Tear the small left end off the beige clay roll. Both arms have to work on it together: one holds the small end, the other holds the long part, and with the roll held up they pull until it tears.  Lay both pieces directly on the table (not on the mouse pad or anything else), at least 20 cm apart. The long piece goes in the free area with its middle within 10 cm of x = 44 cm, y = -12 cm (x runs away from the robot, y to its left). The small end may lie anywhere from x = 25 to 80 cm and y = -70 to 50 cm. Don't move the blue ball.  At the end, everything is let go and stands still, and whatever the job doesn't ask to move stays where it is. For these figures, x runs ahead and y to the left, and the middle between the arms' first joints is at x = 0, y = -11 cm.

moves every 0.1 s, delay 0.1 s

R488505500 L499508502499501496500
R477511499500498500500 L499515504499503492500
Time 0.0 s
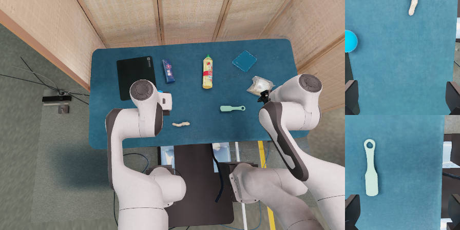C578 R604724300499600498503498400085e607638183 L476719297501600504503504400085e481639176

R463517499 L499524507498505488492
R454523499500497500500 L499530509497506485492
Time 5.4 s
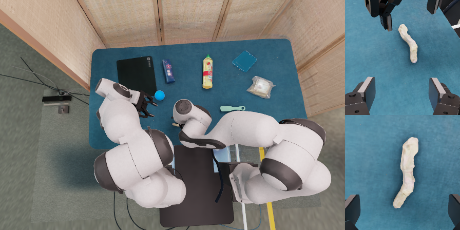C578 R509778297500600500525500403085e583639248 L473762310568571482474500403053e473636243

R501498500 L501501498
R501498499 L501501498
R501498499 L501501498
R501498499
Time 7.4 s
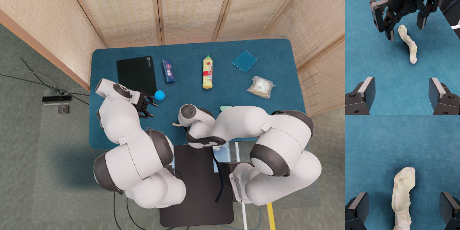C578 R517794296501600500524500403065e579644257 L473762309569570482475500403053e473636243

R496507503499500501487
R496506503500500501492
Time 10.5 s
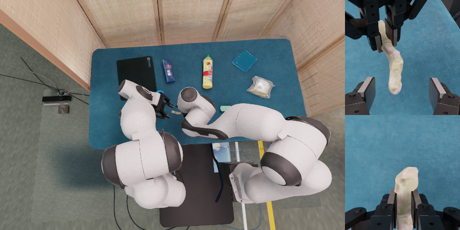C578 R515774311499600502523502403014e585639251 L496769309567571481473499404053e479636244

R507493495497498499490 L503500503
R506493494498499499490 L503500504
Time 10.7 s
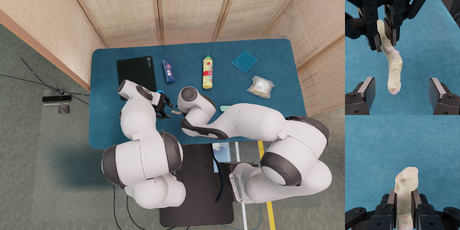C578 R515774311499600502523502403014e585639251 L496769310567571481474499403053e479636244

R506493494498499499490 L502500503
R505493495 L502500502
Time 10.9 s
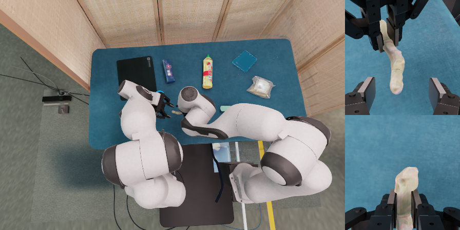C578 R515774311499600501523501403014e586639250 L497769310568571482475499403053e479636244

R504495497
R504497498
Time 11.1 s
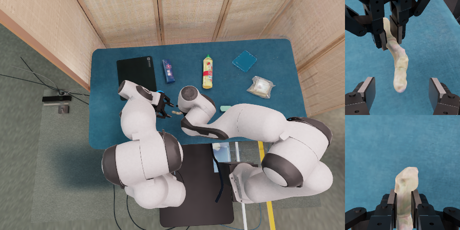C578 R516773310500600500524500403014e586638249 L497769310568571482475499403053e479636244

R503500498
R502502498
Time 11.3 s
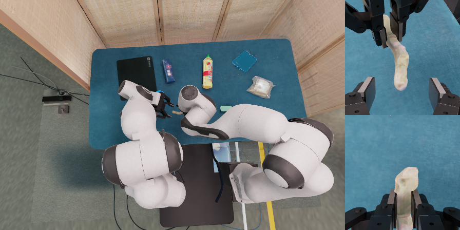C578 R516772310500600500524500403014e586638249 L497769310568571482475499403053e479636244

R502503498
R501502498
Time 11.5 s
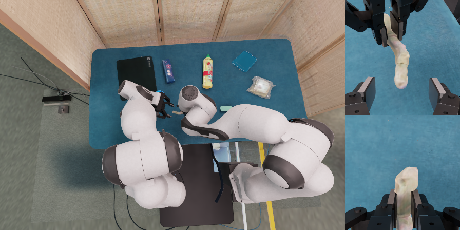C578 R516772310500600500524500403014e586638249 L497769310568571482475499403053e479636244

hold
hold
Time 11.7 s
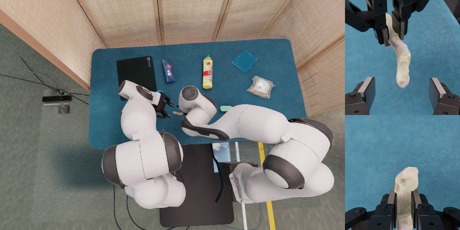C578 R517773309501600500524499403014e586638249 L497769310568571482475499403053e479636244

R498500501
R498500501
R498500501
R498500501
hold
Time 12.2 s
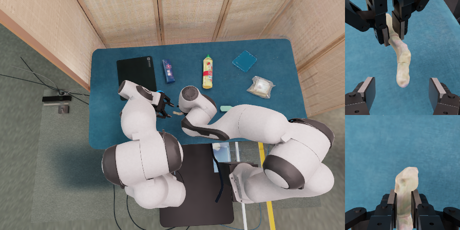C578 R517772310500600500524500403014e586638249 L497769310568571482475499403053e479636244

hold
hold
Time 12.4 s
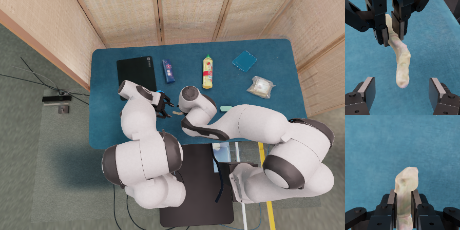C578 R516772310500600500524500403014e586638249 L497769310568571482475499403053e479636244

hold
L506507498
L512513496
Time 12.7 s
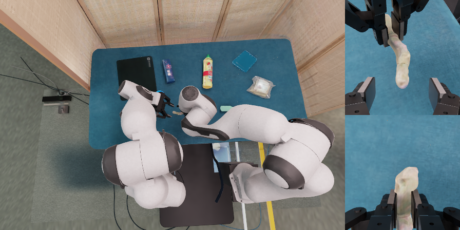C578 R516772310500600500524500403014e586638249 L497769310568571482475500403053e479636244

L516516495500500500494
L516516495500500500494
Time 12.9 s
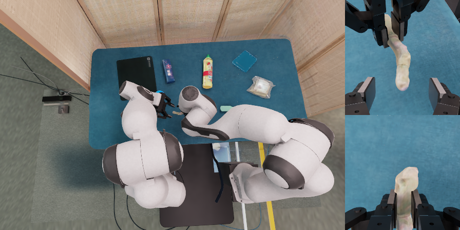C578 R516772310500600500524500403014e586638249 L499771310568571483475500403051e480636245

L511511497500500500492
L505506499500500500495
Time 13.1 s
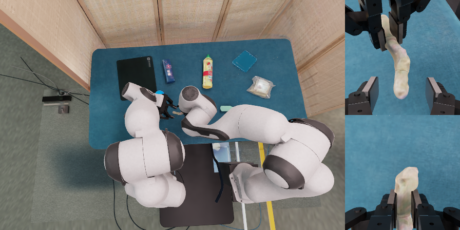C578 R516772310500600500524500403014e586638249 L502774309568571482475500403047e480637246

L501502501500500500490
L499500502500500500495
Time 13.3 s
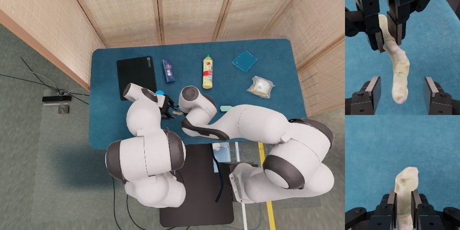C578 R516772310500600500524500403014e586638249 L502774308568571482475500403041e481637246

L499500502500500500491
L499500502500500499495
